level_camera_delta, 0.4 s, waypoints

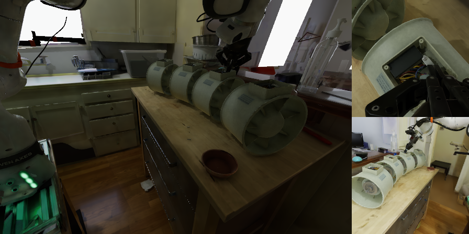R 222 88 625, 9 80 60, 98 5 -21, 5. Camera 321, 1 45 89, 100 -3 0

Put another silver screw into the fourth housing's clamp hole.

R499499499500500500515
